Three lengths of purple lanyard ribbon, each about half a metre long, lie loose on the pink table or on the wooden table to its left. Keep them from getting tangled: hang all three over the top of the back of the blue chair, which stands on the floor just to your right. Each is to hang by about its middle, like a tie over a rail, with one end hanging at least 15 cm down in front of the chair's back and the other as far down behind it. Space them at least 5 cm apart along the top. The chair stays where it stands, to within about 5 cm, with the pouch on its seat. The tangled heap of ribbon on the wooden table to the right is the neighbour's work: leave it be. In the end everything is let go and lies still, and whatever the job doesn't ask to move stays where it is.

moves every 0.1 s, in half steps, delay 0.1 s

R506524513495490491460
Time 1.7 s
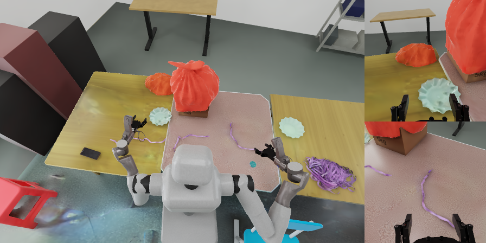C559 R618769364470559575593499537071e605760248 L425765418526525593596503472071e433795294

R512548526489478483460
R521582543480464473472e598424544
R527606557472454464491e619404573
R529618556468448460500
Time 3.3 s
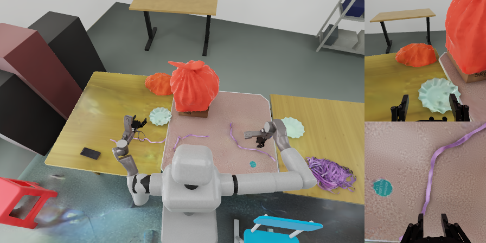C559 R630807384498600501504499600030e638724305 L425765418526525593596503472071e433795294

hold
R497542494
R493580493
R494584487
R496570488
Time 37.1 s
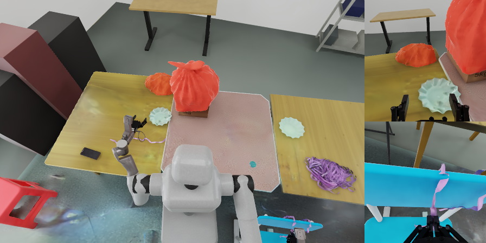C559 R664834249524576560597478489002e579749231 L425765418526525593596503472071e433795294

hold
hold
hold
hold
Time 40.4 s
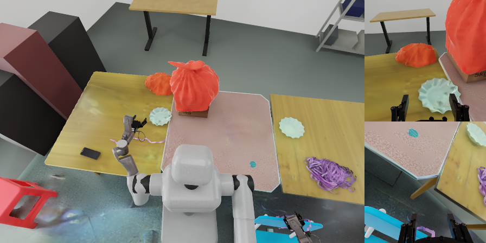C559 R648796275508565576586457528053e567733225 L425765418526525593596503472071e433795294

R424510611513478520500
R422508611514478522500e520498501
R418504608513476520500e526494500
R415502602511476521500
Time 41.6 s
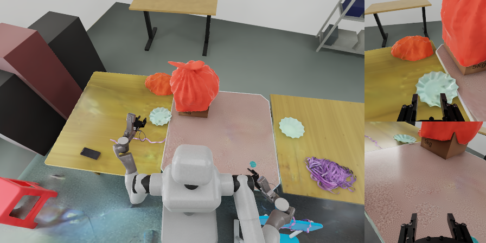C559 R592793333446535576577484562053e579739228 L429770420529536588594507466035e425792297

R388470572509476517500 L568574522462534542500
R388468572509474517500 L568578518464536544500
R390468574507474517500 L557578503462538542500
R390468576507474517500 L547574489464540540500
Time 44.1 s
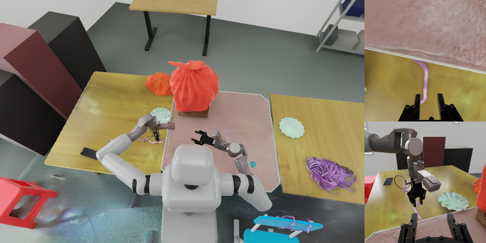C559 R514768384410511542542499591053e608781285 L450814402507600502513501401029e393740339

L498584498
L499568494e507510507
L500550498e505498509
L496540501
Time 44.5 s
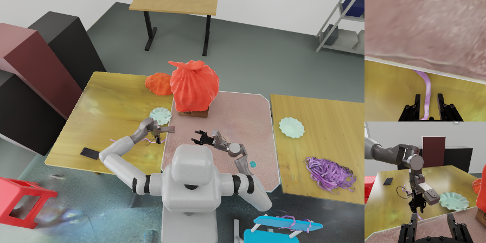C559 R514768384410511542542499591053e608781285 L450829402508600501514500401029e395745339

L500522502
L502514498
L502510500
L502510498
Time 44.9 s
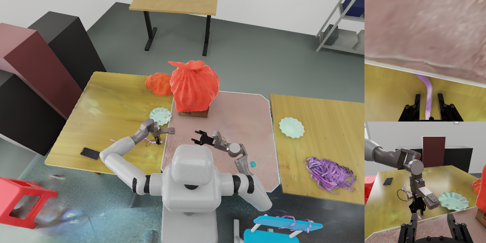C559 R514768384410511542542499591053e608781285 L450833402507600501514500401029e395745340

L502506498e501490506
L502504500e501488506
hold
hold
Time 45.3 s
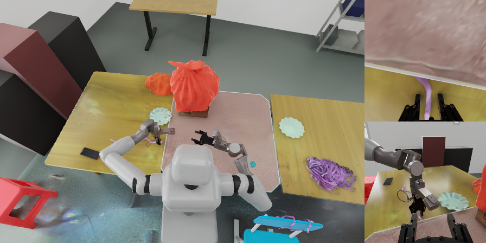C559 R514768384410511542542499591053e608781285 L450833402507600501514500401029e395744341

hold
L498504500500500500489
L498504500500500500489
L500504500500500500486
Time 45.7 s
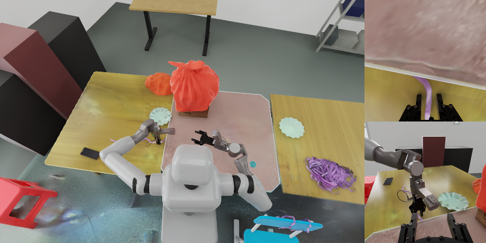C559 R514768384410511542542499591053e608781285 L450834402507600501514500401022e396744341

L500504500500500500491
L500504498500500500492
L500504500
L502504500500500500491e501488508
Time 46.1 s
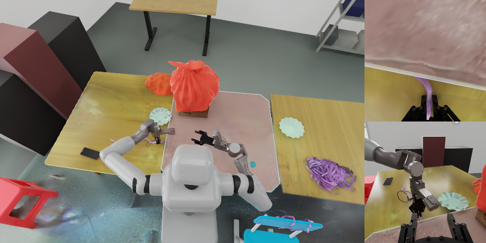C559 R514768384410511542542499591053e608781285 L450834402507600501514500401008e396744341

L502506500500500500493e501486508
hold
hold
hold
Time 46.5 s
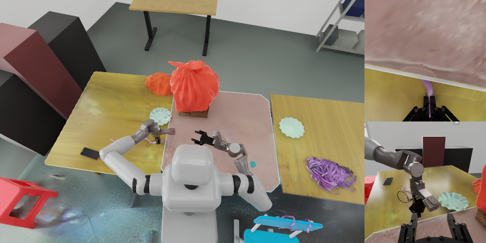C559 R514768384410511542542499591053e608781285 L450835402507600501514500401002e396742341

hold
L498474500
L498446500
L507418503
L515406504504502497498
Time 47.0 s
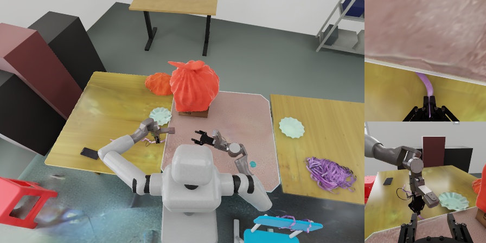C559 R514768384410511542542499591053e608781285 L450829401507600500514499401002e394739341

L527398502507506493498
L535394501509508491498
L550386496508508487499e489448496
L558378495510510486499e494444499
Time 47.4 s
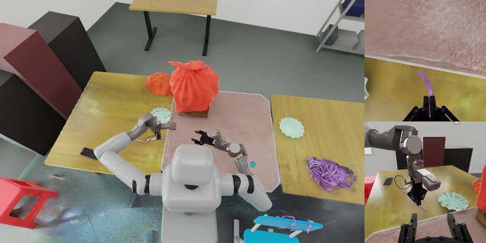C559 R514768384410511542542499591053e608781285 L456809400512599502510501401002e392732340

L559376499514512488499
L566378492512512484499
L569380491512512484499
L571382491512512486499e512450512
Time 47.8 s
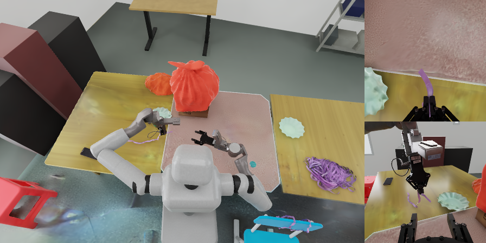C559 R514768384410511542542499591053e608781285 L468785399523597508503508400002e392723341

L579386486510512488499e519446517
L577388488513512490499
L584392481510512488499
L588396480511512490499
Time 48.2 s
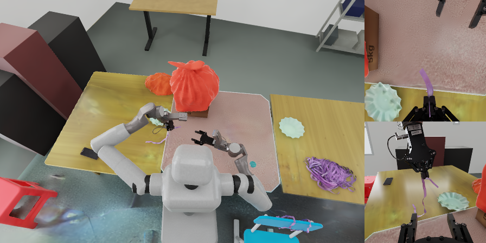C559 R514768384410511542542499591053e608781285 L484763396532594512496514401002e396714344

L582408481509512493499e538444524
L572416483507510493499e537442517
L547438493505504495499
L533456493
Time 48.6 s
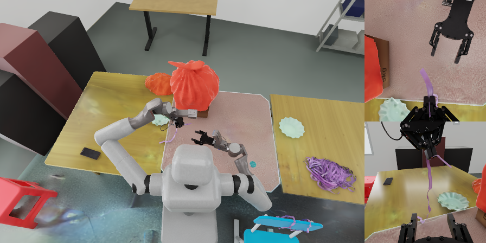C559 R514768384410511542542499591053e608781285 L500745392538591514490519402002e403705349

L517478495
L508490497e501484496
L502496498e499486492
L498496500
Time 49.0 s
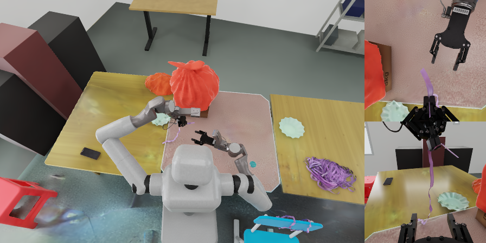C559 R514768384410511542542499591053e608782286 L503742391539591514490520402002e406702350

hold
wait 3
R474488516
R448478530
R427466538
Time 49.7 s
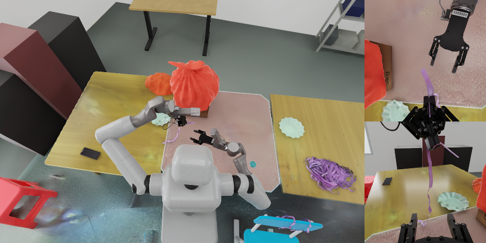C559 R511767386410512542542500591053e606783290 L503741392539591515490520402002e405701350

R420464543
R423472538
R430482533
R443492525
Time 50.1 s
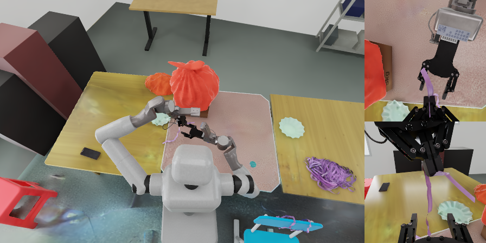C559 R496762394410511542542499591053e597789304 L503741392539591515490520402002e405701350

R450496520
R474498512500500502460
R490498504500500500460
R500500500500500500460
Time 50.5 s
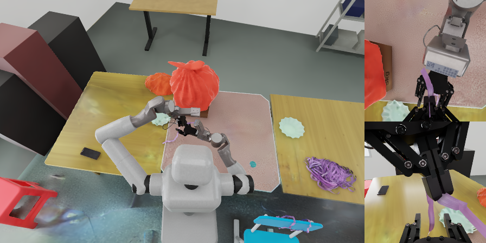C559 R488762397410510542542499591030e591790311 L503741392539591515490520402002e405701350

R500500500500500500479
R500500500500500500495
hold
hold
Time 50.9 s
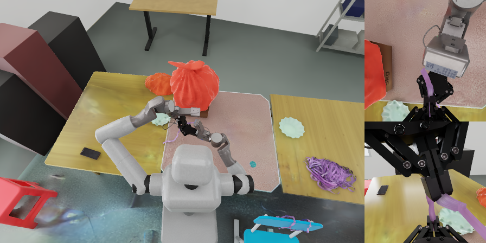C559 R488762397410511542542499591002e591790311 L503741392539591515490520403002e405702350

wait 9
L479508507
L460516514
L429530523
L409540528e447512447
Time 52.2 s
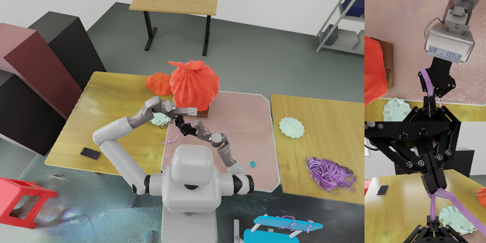C559 R488762397410511542542499591002e591790311 L497743394540591515490521403002e401703346

L400546532e446512441
L398544534
R502504502 L410542532
R502504502 L423544528
